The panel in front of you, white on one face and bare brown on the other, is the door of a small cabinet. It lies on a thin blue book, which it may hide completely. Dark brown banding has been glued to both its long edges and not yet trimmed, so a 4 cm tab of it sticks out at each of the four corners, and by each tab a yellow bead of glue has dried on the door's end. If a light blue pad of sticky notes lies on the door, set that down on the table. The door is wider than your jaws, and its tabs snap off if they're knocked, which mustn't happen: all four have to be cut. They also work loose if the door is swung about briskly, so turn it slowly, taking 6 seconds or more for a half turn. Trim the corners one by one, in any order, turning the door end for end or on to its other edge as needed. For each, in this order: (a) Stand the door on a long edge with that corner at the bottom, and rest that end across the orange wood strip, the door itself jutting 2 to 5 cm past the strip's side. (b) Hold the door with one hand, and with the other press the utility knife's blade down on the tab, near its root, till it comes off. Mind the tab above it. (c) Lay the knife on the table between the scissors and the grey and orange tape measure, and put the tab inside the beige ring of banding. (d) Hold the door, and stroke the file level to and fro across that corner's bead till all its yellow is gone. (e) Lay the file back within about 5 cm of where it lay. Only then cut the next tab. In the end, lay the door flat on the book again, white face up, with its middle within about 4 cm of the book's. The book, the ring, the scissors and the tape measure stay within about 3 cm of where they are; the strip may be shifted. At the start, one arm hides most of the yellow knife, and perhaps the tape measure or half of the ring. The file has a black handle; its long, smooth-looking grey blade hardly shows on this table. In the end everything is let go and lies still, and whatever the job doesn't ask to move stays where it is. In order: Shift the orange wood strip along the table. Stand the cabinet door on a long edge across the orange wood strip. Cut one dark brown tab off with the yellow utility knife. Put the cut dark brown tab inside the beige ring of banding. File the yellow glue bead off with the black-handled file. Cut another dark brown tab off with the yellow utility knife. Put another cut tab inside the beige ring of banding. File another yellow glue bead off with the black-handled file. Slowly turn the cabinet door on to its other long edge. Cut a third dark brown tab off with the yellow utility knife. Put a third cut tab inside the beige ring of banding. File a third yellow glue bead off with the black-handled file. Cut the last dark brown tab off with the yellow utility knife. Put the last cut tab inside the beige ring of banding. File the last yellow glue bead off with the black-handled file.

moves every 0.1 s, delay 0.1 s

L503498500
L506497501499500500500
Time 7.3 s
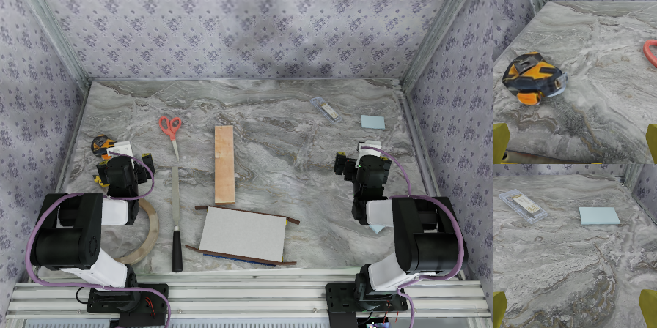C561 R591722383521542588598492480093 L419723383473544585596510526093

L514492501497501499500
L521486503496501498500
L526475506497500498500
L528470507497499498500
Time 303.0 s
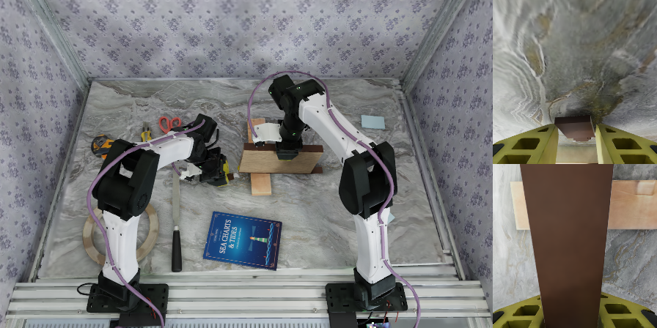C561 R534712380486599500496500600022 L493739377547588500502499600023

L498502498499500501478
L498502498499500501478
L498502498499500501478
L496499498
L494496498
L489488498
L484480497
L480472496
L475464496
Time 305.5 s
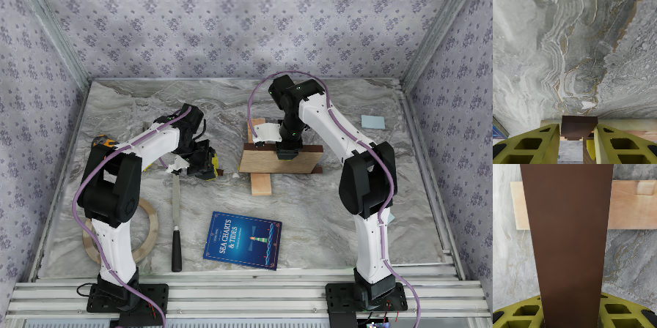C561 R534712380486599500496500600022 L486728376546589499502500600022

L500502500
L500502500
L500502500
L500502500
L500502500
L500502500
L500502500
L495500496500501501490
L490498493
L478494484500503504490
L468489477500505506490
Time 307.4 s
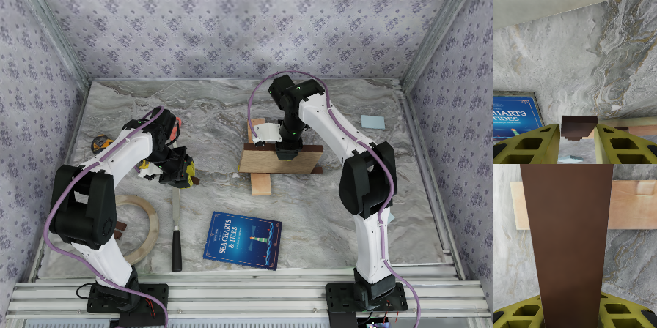C561 R534712380486599500496500600022 L467720363540592498512497599021

L454496465500508512490
L455498465500509512490
L455502463499509512490
L454505463498510512490
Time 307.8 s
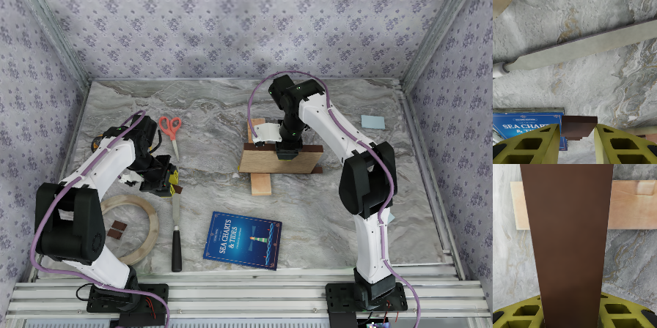C561 R534712380486599500496500600022 L456718356534594498516496599021

L454506463499510512490
L455507463499511512490
L468505472498509510490
L468505473498509510490
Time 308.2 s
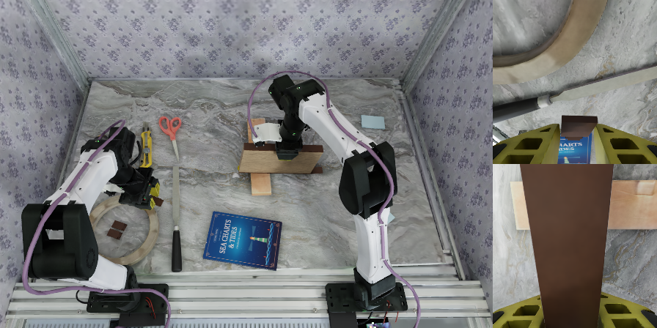C561 R534712380486599500496500600022 L443719347527596498523496597021

L465507471498510510490
L461508466498509511490
L463512467498509511490
L467517470498509510490
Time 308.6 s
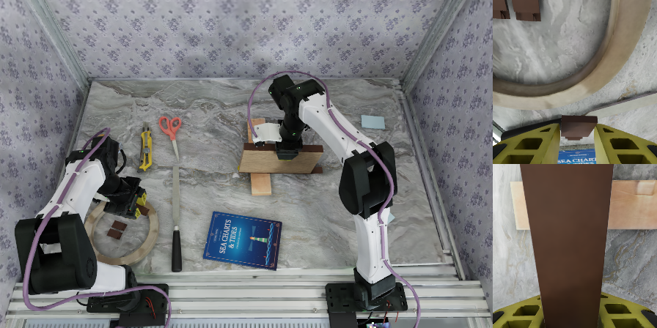C561 R534712380486599500496500600022 L435720342522597498527495596021

L476515478497508508490
L483519487498507507490
L488520496501506507490
L490524497500504506490
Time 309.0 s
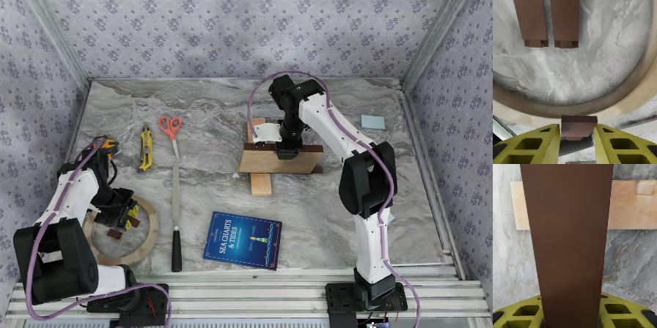C561 R534712380486599500496500600022 L430725336519598495532498595021

L490522498500502506490
L490520500500502505490
L491518499499501505490
L491517499499501505490
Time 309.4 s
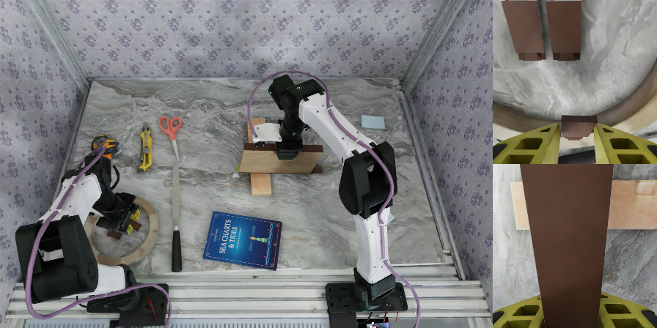C561 R534712380486599500496500600022 L429730335518598497534497594021

L492516498498501505490
L492516498498501505490
L493517497498501505490
L493514496498501505490
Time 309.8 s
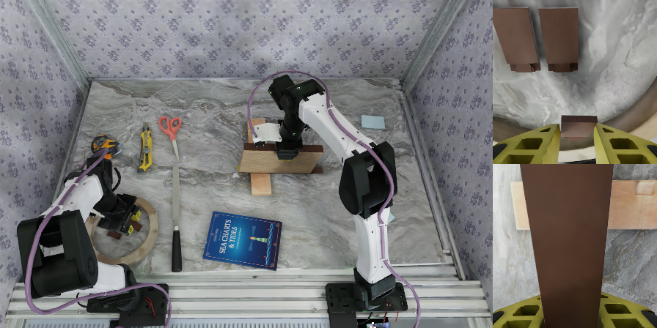C561 R534712380486599500496500600022 L429733336518598497534497594021

L493511496498501504490
L493508497498501504490
L493507496497501504490
L493507495497501504490
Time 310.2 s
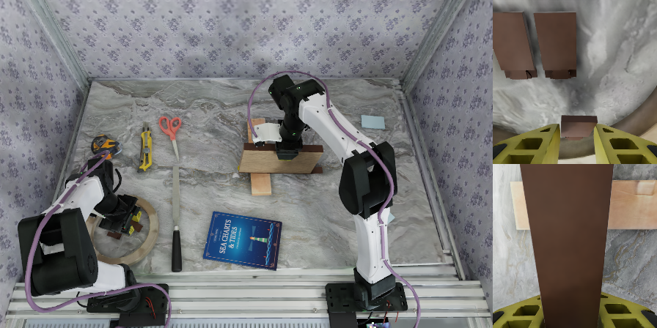C561 R534712380486599500496500600022 L429734336517598498534496594021

L493507495497501504490
L494506495498501504490
L496504496498500503490
L497502498
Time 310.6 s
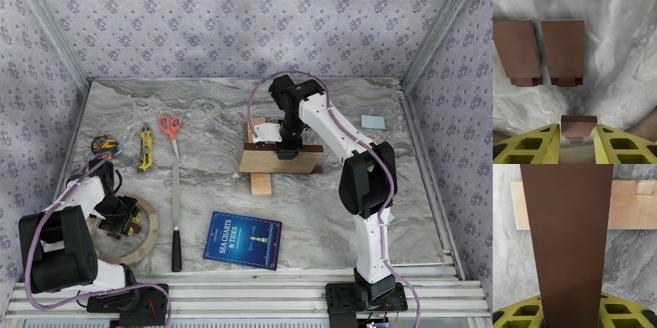C561 R534712380486599500496500600022 L428736335515599496535499594021

hold
hold
hold
hold
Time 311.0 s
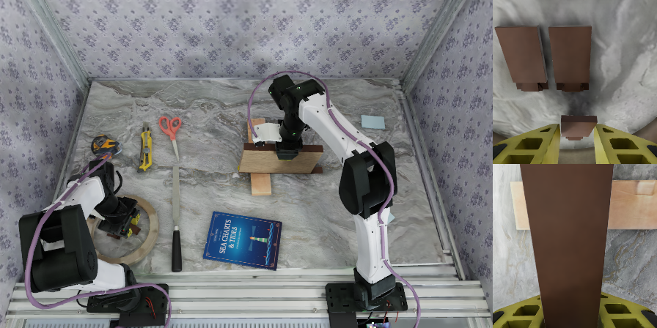C561 R534712380486599500496500600022 L427736335513599495535500594021

hold
L501499501500500500524
L501499501500500500524
L501499500500500500520
hold
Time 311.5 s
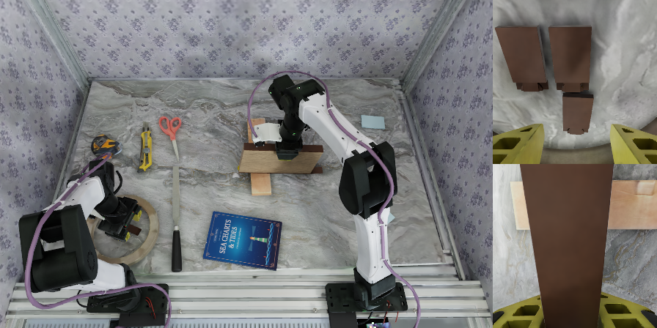C561 R534712380486599500496500600022 L427736335513599495535500594044

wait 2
L501493500
L500487500
L500471500
L500456501
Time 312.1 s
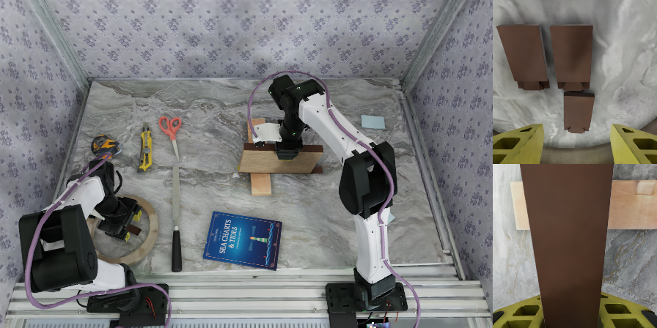C561 R534712380486599500496500600022 L427735335514599494535501594044

L503450499503503502500
L507453493504505503500
L513468486505509505500
L517478485507513508500
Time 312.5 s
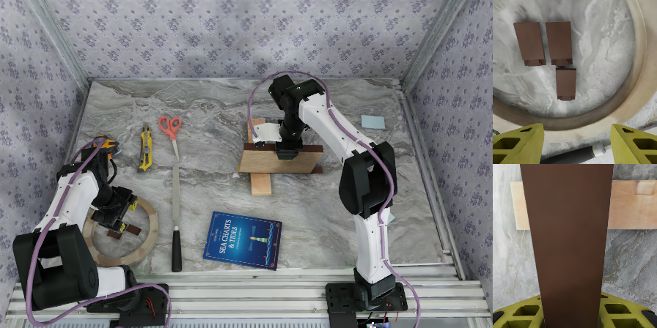C561 R534712380486599500496500600022 L427723337511599501537495593044

L518487487510515511500
L517494486511515512500
L515498488512514513500
L513498493514513513500
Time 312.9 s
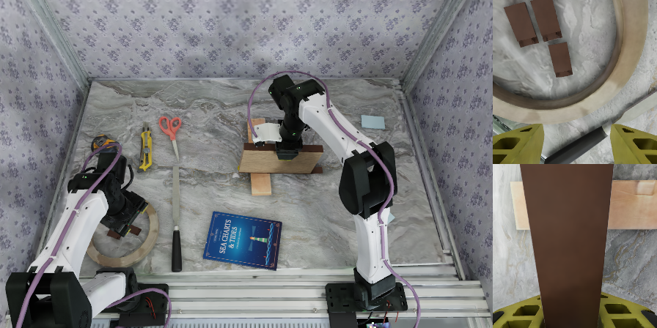C561 R534712380486599500496500600022 L435718332501599511558490581044

L513497498517513513500
L512496501518513513500
L513494503519512513500
L512493504520512513500
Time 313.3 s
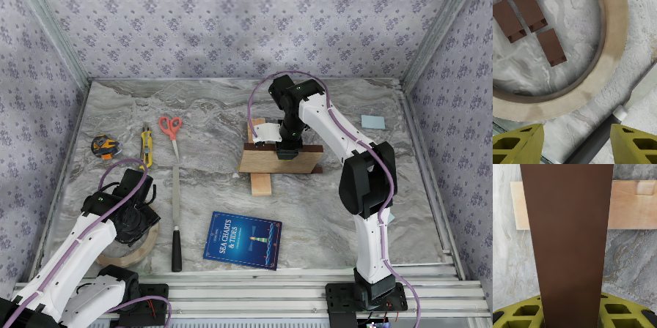C561 R534712380486599500496500600022 L441718328493597525575489565044

L512492504520511512500
L511491505521510511500
L512490505521510511500
L512490505522510510500
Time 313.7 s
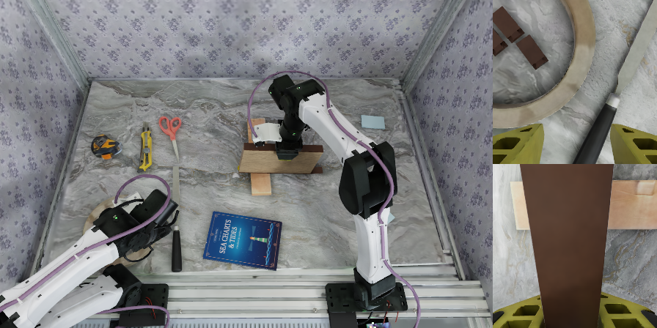C561 R534712380486599500496500600022 L447717326489591539587490549044

L512492505522510510500
L511495504522510510500
L512501504522510510500
L512504505521509508500
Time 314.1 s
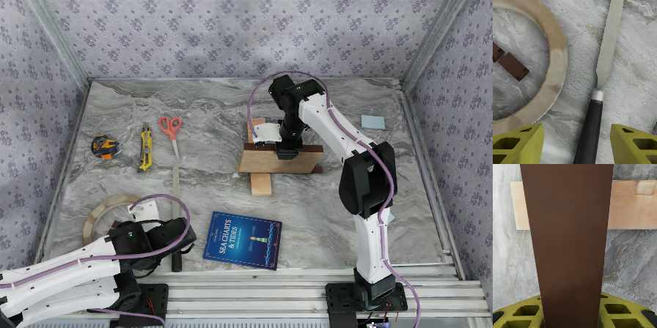C561 R534712380486599500496500600022 L452717325489582557595493529044

L509504507518505505500
L508502508516504502500
L509501507514503500500
L509502505512504501500
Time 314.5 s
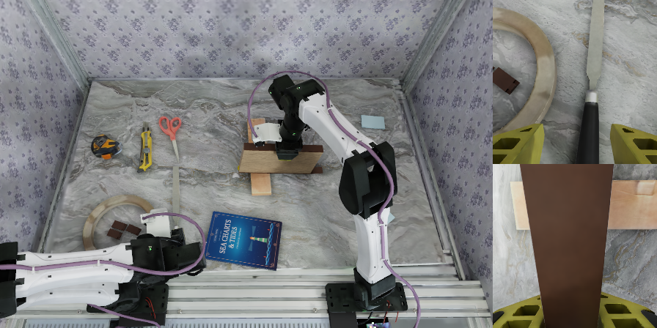C561 R534712380486599500496500600022 L455721324488572569598500517044

L508502504511504500500
L507502504510503500500
L505503504509503500500
L506502504509503499500
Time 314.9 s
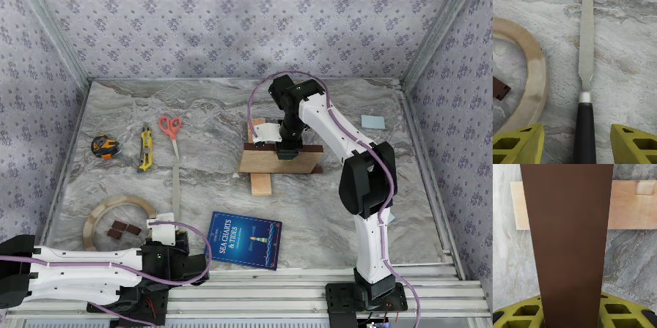C561 R534712380486599500496500600022 L457723324489567573599503513044

L506502504508503499500
L504500503507501499500
L503498504506500498500
L502497503505500498500
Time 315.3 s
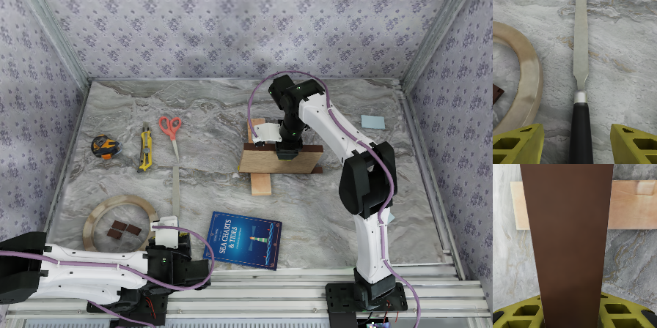C561 R534712380486599500496500600022 L458725324490565575599504510044

L501497503505500498500
L500497503504500498500
L500497503504500498500
L500497503503500499500
